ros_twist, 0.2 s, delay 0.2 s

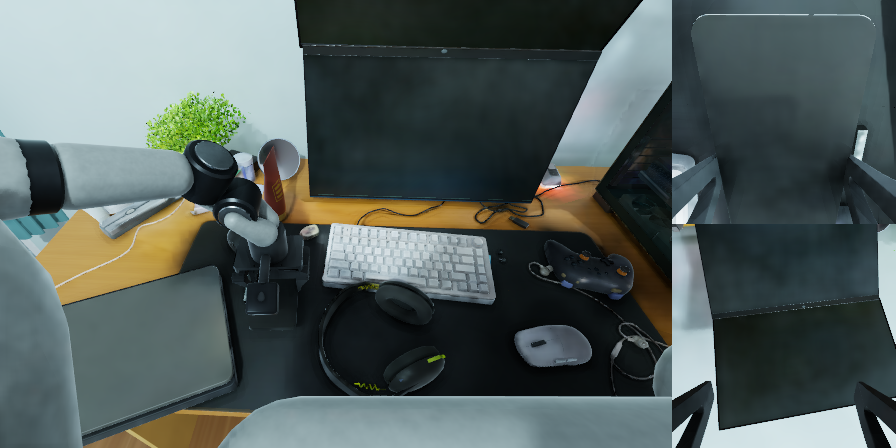R 243 -249 421, 92 14 -36, -10 99 13, 89. L 406 161 50, 0 0 -100, -4 100 0, 74. Base. Camera 64 59 533, 72 0 -70, 0 -100 0

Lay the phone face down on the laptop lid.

right_twist: {linear: {x: 0.000, y: 0.000, z: 0.000}, angular: {x: 0.00, y: 0.00, z: 0.00}}
right_gripper: {position: 0.089}
left_twist: {linear: {x: -0.060, y: 0.142, z: 0.010}, angular: {x: 0.04, y: 0.05, z: 0.21}}
left_gripper: {position: 0.032}
cmd_vel: {linear: {x: 0.000, y: 0.000}, angular: {z: 0.00}}
